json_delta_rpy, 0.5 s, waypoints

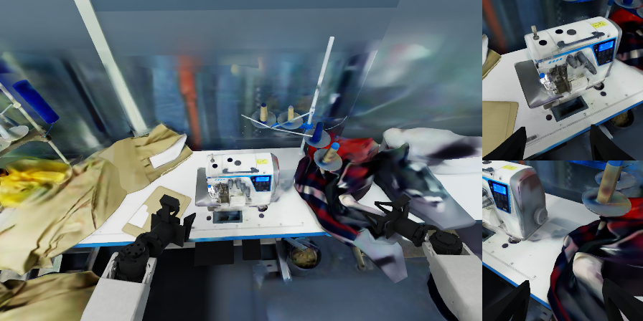R 563 -389 279, 78 50 -38, 54 -84 0, 62. L 505 224 358, 82 -34 -46, -39 -92 0, 54. Base. Camera 157 60 1001, 66 0 -75, 0 -100 0

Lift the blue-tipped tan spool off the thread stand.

{"right": {"position": {"x": -0.3, "y": 0.7, "z": -0.8}, "rotation": {"roll": -0.2, "pitch": 0.2, "yaw": 0.1}, "grip": 0.70}, "left": {"position": {"x": 0.0, "y": -0.2, "z": 0.0}, "rotation": {"roll": -0.1, "pitch": -0.3, "yaw": 0.2}, "grip": 0.61}, "base": {"forward": 24.5, "left": 2.1, "turn_left": 0.0}}
